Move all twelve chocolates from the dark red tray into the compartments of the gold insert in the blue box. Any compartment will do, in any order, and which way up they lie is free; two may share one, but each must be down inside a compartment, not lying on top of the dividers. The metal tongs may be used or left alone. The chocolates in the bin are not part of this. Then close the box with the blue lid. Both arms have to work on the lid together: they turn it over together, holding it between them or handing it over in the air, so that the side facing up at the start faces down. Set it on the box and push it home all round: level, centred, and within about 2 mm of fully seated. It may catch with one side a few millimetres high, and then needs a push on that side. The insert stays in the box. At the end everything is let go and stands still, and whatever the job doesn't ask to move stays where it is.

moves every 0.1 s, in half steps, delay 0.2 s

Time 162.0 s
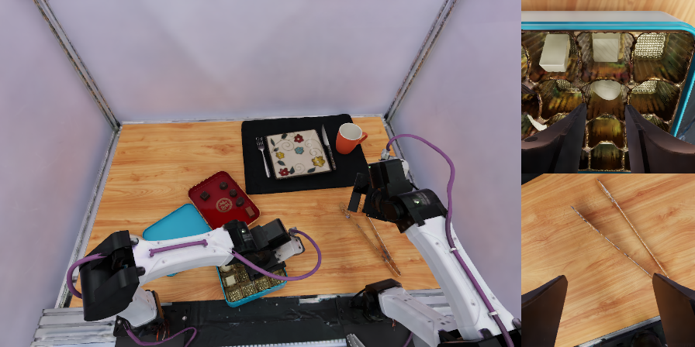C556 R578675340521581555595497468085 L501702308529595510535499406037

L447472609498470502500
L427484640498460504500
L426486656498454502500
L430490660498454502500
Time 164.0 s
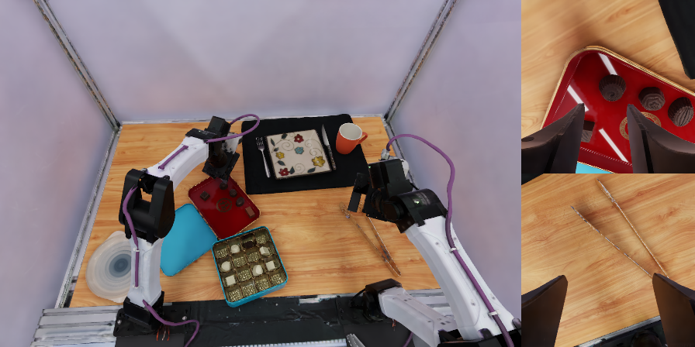C556 R578675340521581555595497468085 L468704385515595529591499458041

L502512496
L502512496
L502508496
L502504498
hold
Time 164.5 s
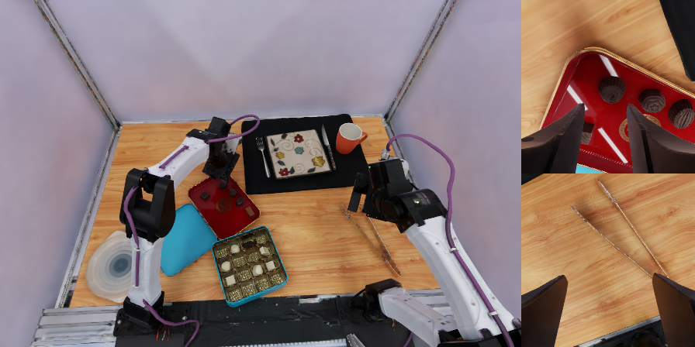C556 R578675340521581555595497468085 L468706385514595528591499458041

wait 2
L510502505504500500500
L517506509506502498500
L517516509506502498500
L511524509
L502534500500500500500
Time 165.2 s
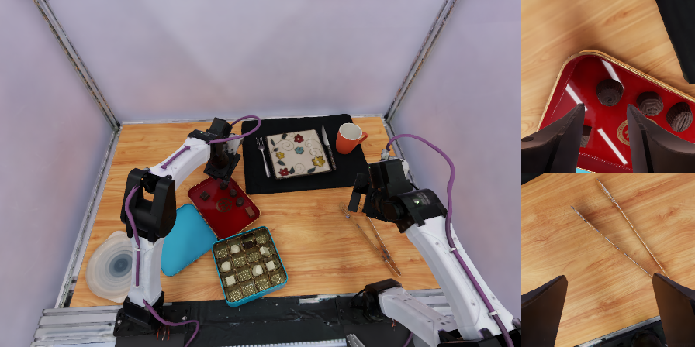C556 R578675340521581555595497468085 L469706386515594529591499458041

L496536496498498502500
L494528494
L496520498
L498508502
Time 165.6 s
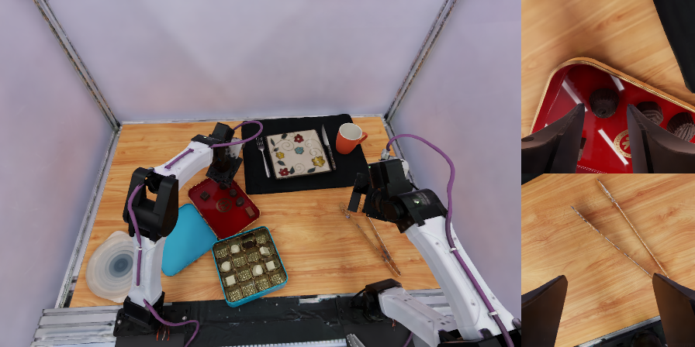C556 R578675340521581555595497468085 L470711385515595528591499458041

L500500506
L500498506
L498498504
L498498504
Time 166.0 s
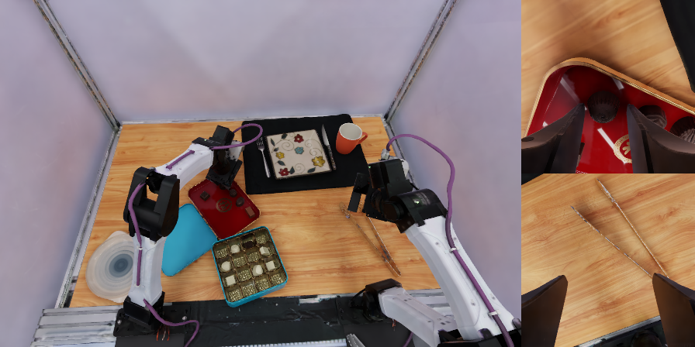C556 R578675340521581555595497468085 L470713384514595528591499458041

hold
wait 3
L498498500498500500475
L498498500498500500475
L498500500498500500482
